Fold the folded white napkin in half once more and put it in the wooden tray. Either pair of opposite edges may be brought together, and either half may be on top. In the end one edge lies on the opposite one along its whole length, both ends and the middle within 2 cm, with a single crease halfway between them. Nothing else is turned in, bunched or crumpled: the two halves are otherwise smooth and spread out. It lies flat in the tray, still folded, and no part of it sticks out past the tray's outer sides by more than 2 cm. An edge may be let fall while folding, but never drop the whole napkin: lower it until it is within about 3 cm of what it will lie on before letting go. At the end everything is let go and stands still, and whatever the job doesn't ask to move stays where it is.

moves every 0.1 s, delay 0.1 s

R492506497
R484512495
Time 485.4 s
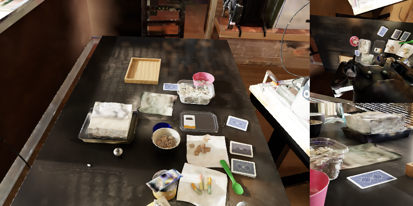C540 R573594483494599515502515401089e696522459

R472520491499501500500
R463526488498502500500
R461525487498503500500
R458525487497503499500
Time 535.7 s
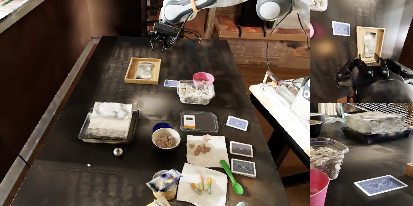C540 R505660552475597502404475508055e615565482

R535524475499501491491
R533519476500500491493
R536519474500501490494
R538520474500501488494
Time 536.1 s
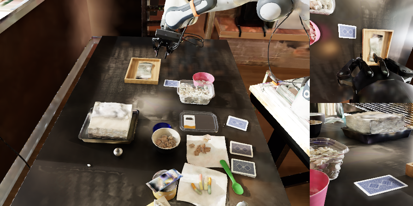C540 R511668548481598500402481508045e614565480

R536516478500501489500
R537521478500501488500
R537524479500501488500
R533521482500501489500
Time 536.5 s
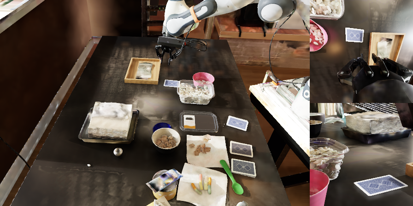C540 R517675543490599500401490508040e613565477

R529523485500501491500
R524523488501501493500
R521523490501501494500
R518521492502501495500
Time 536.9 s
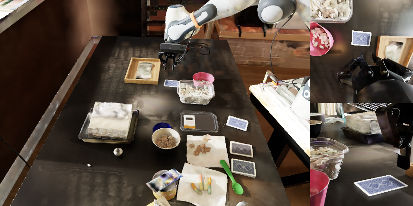C540 R523682539496600498400496508040e613566476

R514516494502501496500
R511513495502501497500
R509511496502501498500
R508510497502501498500
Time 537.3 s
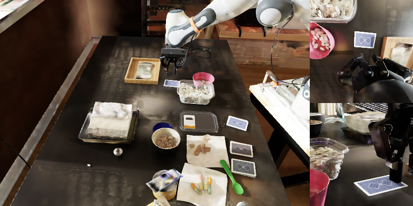C540 R525687538499600498400499508040e612567475

R507510496
R506510496
R506511496
R505508495
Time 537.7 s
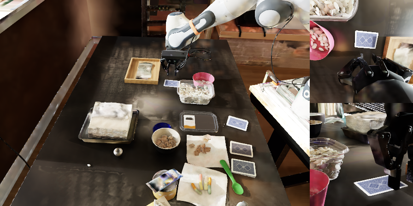C540 R526690538500600498400500508040e611569475

R504505495
R503502495
R503501495
R503500495
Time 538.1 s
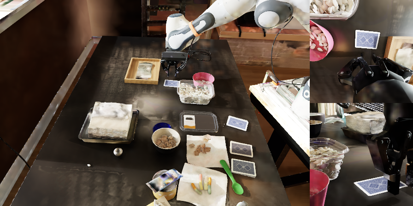C540 R527692538500600499400500508040e611570475

R503500495
R503500495
R504500496
R504499497
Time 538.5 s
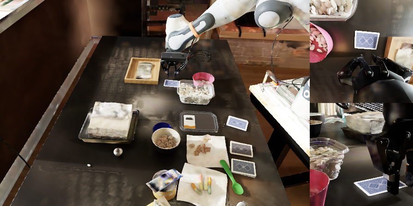C540 R526692538500600499400500508040e610570475

R504497498
R503496499
R502496499
R501496499
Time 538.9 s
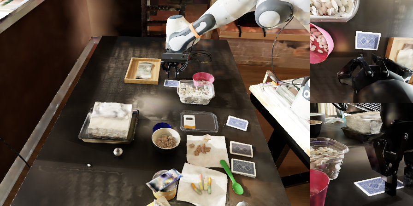C540 R527693537501600500400501509040e611569475

R501498499
hold
hold
hold
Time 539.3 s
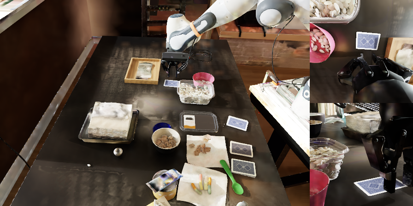C540 R527692537500600500400500509040e611568475

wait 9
R499503501
R499504501
R499506501
R499507501
R499508501
R498509502
R498509502
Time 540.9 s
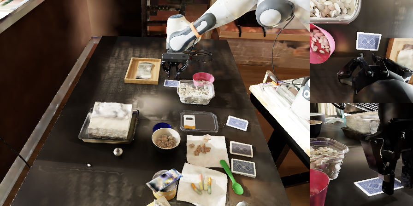C540 R528692536501600499400501509040e611568475

R497509502
R497509502
R497509502
R496509503
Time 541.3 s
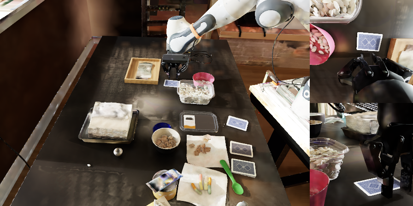C540 R528694536501600500400501508040e611569475

R496509503
R496509503
R496509503
R500500500500500500500
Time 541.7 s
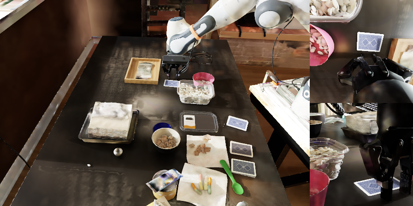C540 R528695536502600500400502508040e610570475

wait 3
R499500497
R498501494500500501500
R498501490
R497501486
R497501483
R498501481
R498501481
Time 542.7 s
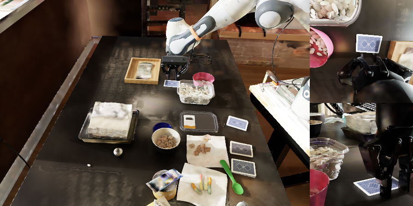C540 R527695534501600500400501507040e610569474

R499501481
R501501485
R501501486
R502501487
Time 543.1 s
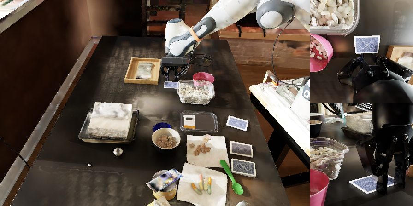C540 R526695530501600500400501507040e610569472

R502501488
R501501488
R501501487
R501501488
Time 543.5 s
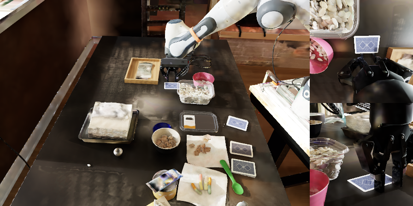C540 R526695529501600500400501507040e610568471

R502501489
R502501491
R503501493
R503501494
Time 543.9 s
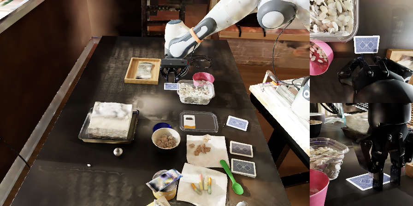C540 R525695527501600500400501507040e610568470

R503501494
R503501494
R503501494
R502501495
R502501497
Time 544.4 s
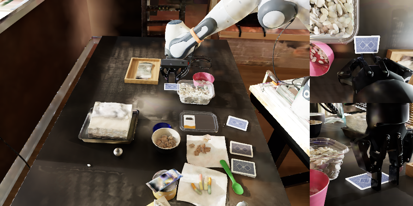C540 R526695526501600500400501508040e610568470

hold
hold
hold
hold
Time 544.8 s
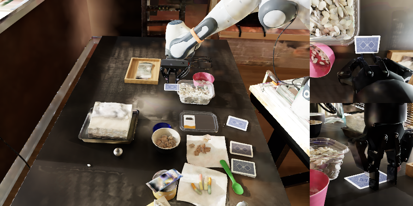C540 R526695526501600500400501509040e610567470

R500492502
R500484504
R500469507
R501454510
R502442512
R503436514
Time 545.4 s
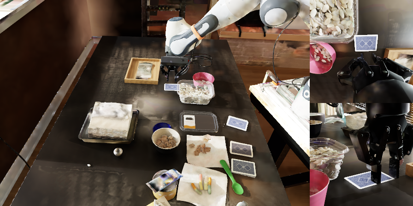C540 R525690527500600500400500510040e612565470

R505436515500499499512
R506438516501498499512
R507445516501498498512
R507452515502498498500
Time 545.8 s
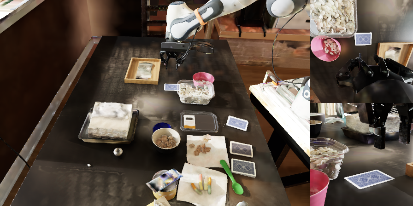C540 R525673530498600498401498511052e616557470

R505467512502498497500
R504480509502498497500
R503489507502498497500
R502493507503498497500
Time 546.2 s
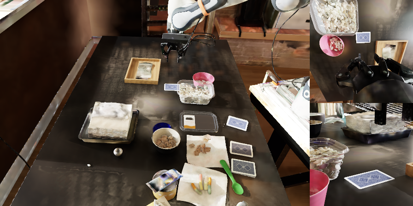C540 R526665531498600498401498511055e619553470

R501494508503498498500
R501494508503498498500
R501494507502498498500
R499494506
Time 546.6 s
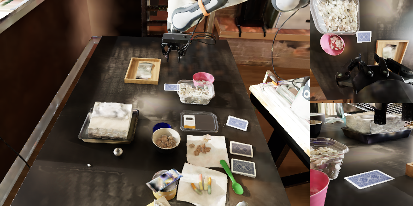C540 R527664532499600499400500509055e619553470

R498495504
R497497502
hold
R499502500
